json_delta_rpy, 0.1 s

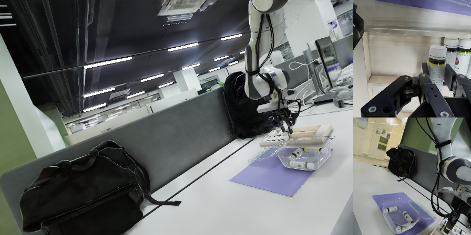R 558 -286 58, 2 -1 -100, 99 10 2, 23. Camera 60 579 377, 86 -51 -5, -49 -79 -38

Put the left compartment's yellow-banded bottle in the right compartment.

{"arm": {"position": {"x": 7.2, "y": -10.3, "z": 4.1}, "rotation": {"roll": 1.4, "pitch": 0.1, "yaw": 0.0}, "grip": 0.00}}
